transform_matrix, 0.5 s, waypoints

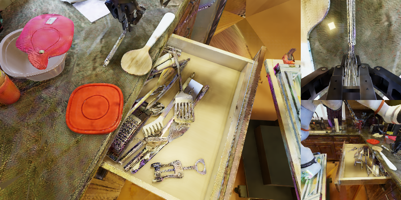R 704 -235 29, 1 0 -100, 94 -35 0, 21. Camera 593 288 514, 3 -45 -89, -100 -7 0
matrix: 0.351 0.936 0.005 0.704 0.936 -0.351 0.004 -0.235 0.006 0.003 -1.000 0.029; gripper: 0.021

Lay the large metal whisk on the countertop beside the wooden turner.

matrix: 0.357 0.934 0.002 0.704 0.934 -0.357 0.001 -0.235 0.002 0.002 -1.000 0.025; gripper: 0.004
